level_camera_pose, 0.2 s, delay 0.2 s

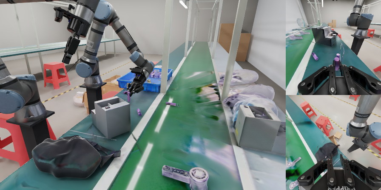R -304 128 696, -34 87 -35, -50 15 85, 31. L -82 410 1062, -45 45 -77, -86 0 50, 17. Camera 477, 0 36 93, 100 -1 0
R424532424466587465450515585031 L479603516455545423414500550017

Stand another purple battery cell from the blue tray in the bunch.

R424532424466587465450515585032 L476605509455544422413500550000
